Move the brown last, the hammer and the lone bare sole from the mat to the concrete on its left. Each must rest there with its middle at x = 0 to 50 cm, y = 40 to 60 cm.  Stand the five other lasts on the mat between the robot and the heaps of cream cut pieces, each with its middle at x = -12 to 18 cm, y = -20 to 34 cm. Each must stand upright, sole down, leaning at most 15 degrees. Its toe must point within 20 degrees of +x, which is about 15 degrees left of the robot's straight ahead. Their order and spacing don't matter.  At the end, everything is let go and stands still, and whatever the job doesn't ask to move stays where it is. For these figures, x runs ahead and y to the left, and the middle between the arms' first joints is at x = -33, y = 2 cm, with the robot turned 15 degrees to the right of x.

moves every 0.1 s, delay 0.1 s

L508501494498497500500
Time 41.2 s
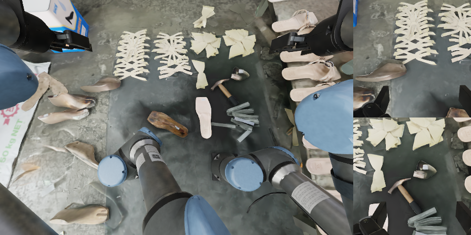C576 R580588323503589546600500494087 L422587327503588547600498498087

L515501488495495499500
L536504473487486497500
L550506462482480495500
L563513453477473491500
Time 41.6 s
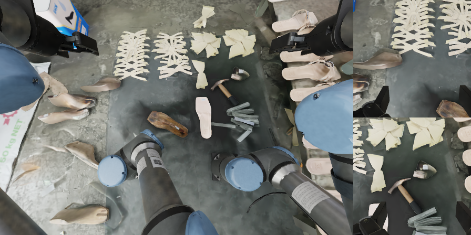C576 R580588323503589546600500494087 L433589319500594535599495514087

L564518451475471489500
L563528453474468485500
L561534455474468483500
L555546460477468479500
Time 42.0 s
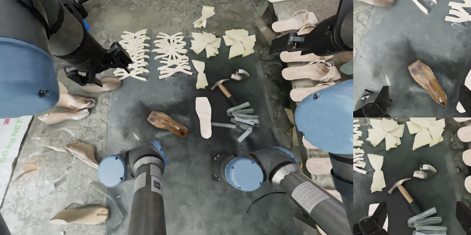C576 R580588323503589546600500494087 L453596303506599508587491547087

L552553463479469478500
L543563469484472479500
L538567473487475481500
L528574480493484487500
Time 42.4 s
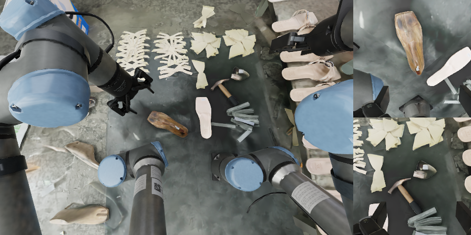C576 R580588323503589546600500494087 L471616290533594490560487579087

L522577484496490493500
L514579490499497498500
L511578492
L506561496
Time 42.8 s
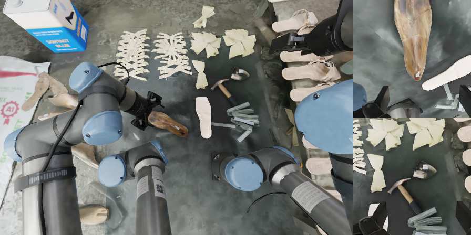C576 R580588323503589546600500494087 L479645284543590490549486586087

L503543498
L501519500
L501508499
hold
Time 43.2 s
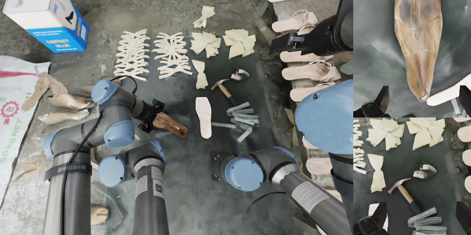C576 R580588323503589546600500494087 L480659284543590490549486586087

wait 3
L503506501500500499500
L505512501500499498500
L512527501499499497500
L517537499499499497500
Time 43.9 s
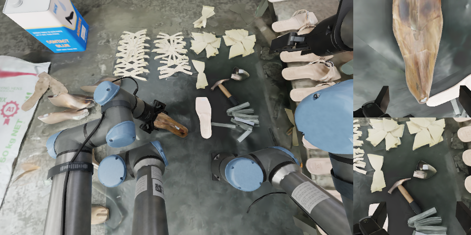C576 R580588323503589546600500494087 L482663284545589491548485587087

L522544497
L521542496
L517533496
L513525497
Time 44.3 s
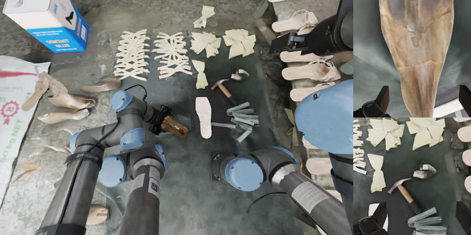C576 R580588323503589546600500494087 L488677283546588490547485587087

L508514499
L505509499
L501503500500499500485
L501501499500499500485
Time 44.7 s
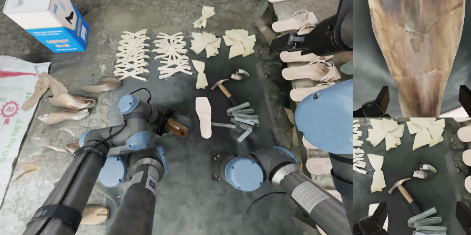C576 R580588323503589546600500494087 L491682282546588490547485587087

L500499500500499500460
L500499500500500500460
L500498500500500500460
L500497501500500500460
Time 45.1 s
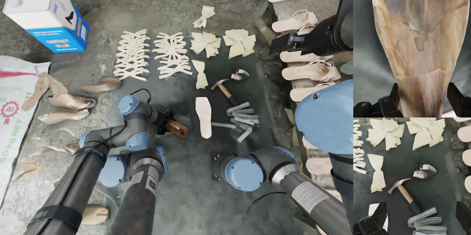C576 R580588323503589546600500494087 L491682282546588490546485587063

L500497501500500500460
L500498501500500500460
hold
hold
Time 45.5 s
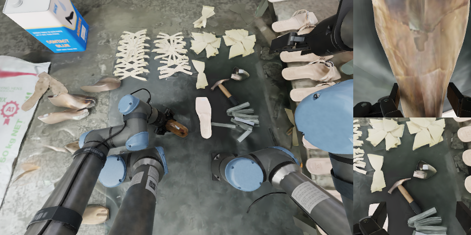C576 R580588323503589546600500494087 L491681282546588490546486587063

L499494502
L499489502
L494474504
L489463506
L474454516501497501490
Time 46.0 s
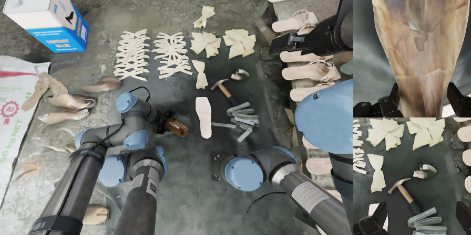C576 R580588323503589546600500494087 L490673283546588490546485587063

L464454522500495501490
L448462531500492501490
L441470535500492500490
L434483541500491500490
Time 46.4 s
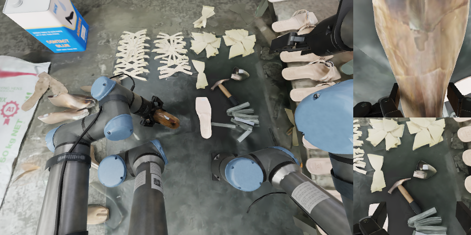C576 R580588323503589546600500494087 L476660291546588493541486590063

L434489543500491500490
L436496549500490501490
L439498553500489501490
L442500557500489501490
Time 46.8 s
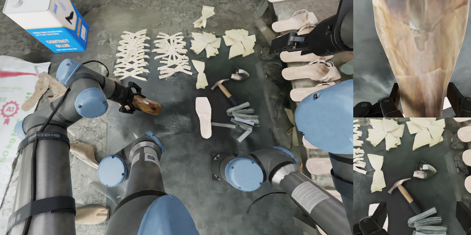C576 R580588323503589546600500494087 L453656308546589499530486594063

L443500557500489500490
L442501556500489500490
L441501555500488500490
L438501553500488501490
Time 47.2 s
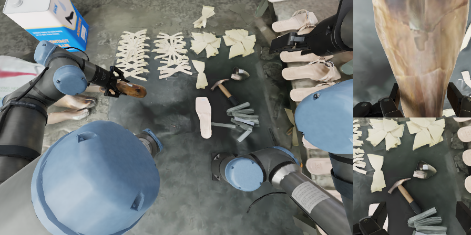C576 R580588323503589546600500494087 L432656329545589506516486598063

L437500552500488501490
L435500548500489500490
L434500546500489500490
L431501542500489500490
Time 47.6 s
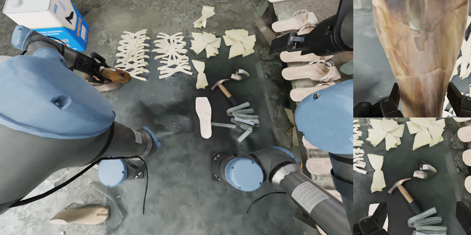C576 R580588323503589546600500494087 L409656348543589512502486599063

L429501540499489501490
L427501535499489500490
L426501532499490500490
L426507527500491500490
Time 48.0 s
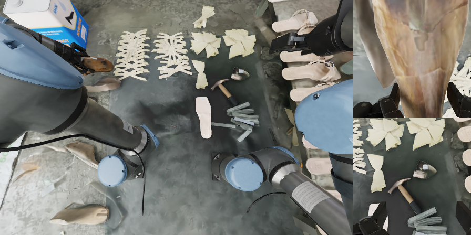C576 R580588323503589546600500494087 L379656364541590518487486598063

L427512525500492501490
L441524518500493500490
L453531514500494500490
L475531506500497500490
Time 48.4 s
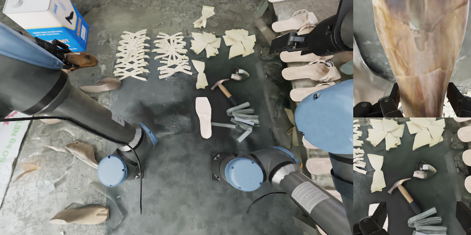C576 R580588323503589546600500494087 L357663372538590521478486597063

L486523504
L497512501
L499506500
hold
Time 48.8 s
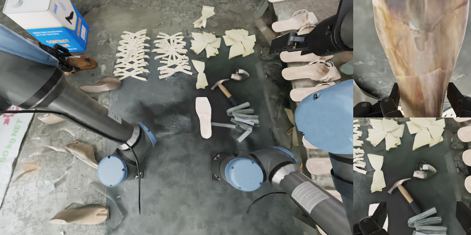C576 R580588323503589546600500494087 L354669373538590522477486596063

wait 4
L500506499
L500511499
L500521499
L500528499
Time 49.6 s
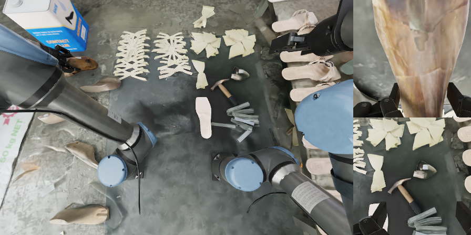C576 R580588323503589546600500494087 L354671373538590522477486596063

L500528499500500499490
L500523499
L500514499
L501509500
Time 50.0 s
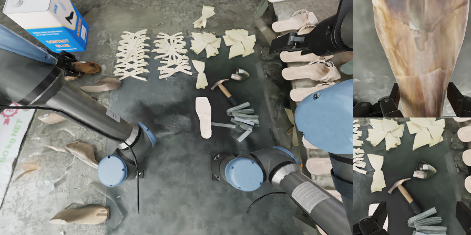C576 R580588323503589546600500494087 L354681372539590522477486596063

L500504500
L500502500
L501501500500500500520
L501500500500500500520
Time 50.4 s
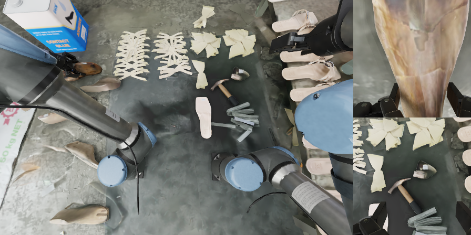C576 R580588323503589546600500494087 L354682372539590522477486596063

L500500500500500500520
L500499500500500500516
hold
hold
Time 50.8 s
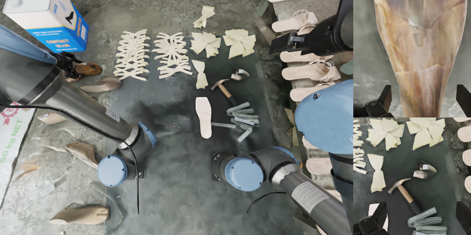C576 R580588323503589546600500494087 L354682372539590522477487596083

hold
L499490499
L498481498
L500459491492498503500
L503443484485496506500
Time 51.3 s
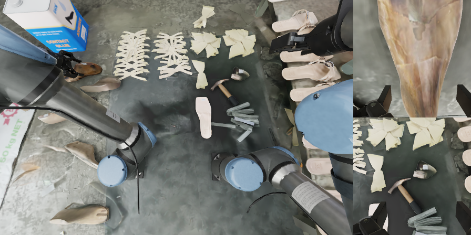C576 R580588323503589546600500494087 L354678371539590521477488596083

L521442474470493512500
L537453468460490515500
L553480466454489516500
L556497466456489514500
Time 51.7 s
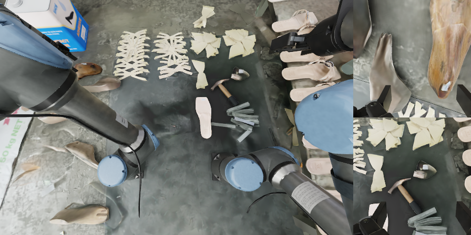C576 R580588323503589546600500494087 L365658360522595480464527589083

L544514476469493509505
L528517484481495505505
L511513494493498501505
L505507497497499500500
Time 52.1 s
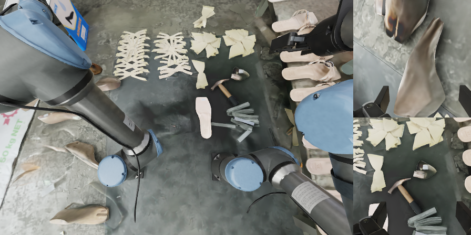C576 R580588323503589546600500494087 L377663353517587454455548575088

hold
hold
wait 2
L501505498
L502509496501498500500
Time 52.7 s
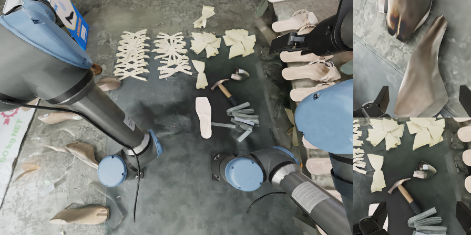C576 R580588323503589546600500494087 L377664353517587454455548575088

L505522490502497500500
L506530486503496500500
L508535483502498500500
L507533484
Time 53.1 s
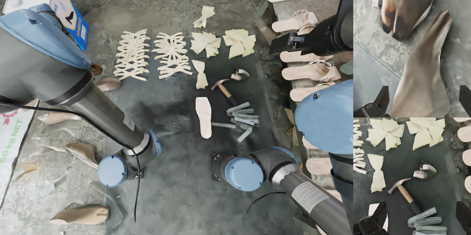C576 R580588323503589546600500494087 L379672349518588456453547575088

L506526487
L504520490
L503512493
L501507495
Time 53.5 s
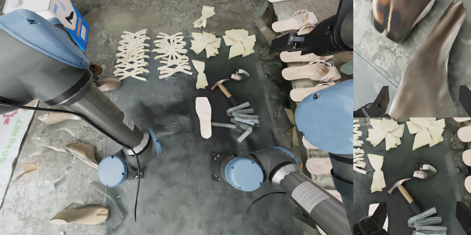C576 R580588323503589546600500494087 L381681345518588457452546575088

L500503498500499500494
L500502499500499500494
L501500499500499500460
L501500499500500500460
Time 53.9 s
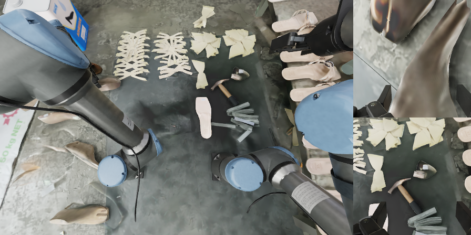C576 R580588323503589546600500494087 L381682345519589457452546575082

L501498499500500500460
L501495498500500500460
L500496499500500500460
L500496499500500500460
